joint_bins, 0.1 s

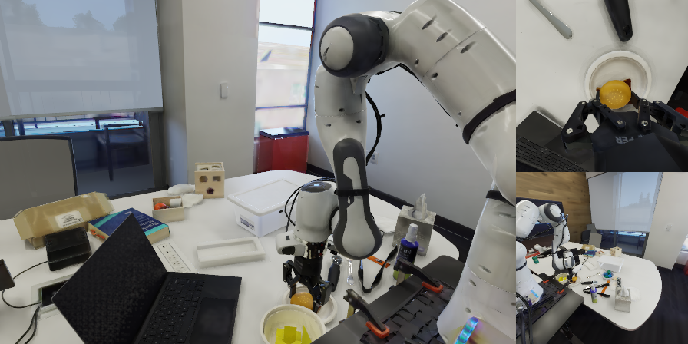R joints 11 48 -11 -141 -44 192 -53, 371 50 24, 0 0 -100, -99 -16 0, 72. Camera -93 583 650, 74 -57 -34, -60 -80 4

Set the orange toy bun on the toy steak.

128 128 128 128 128 128 128 91
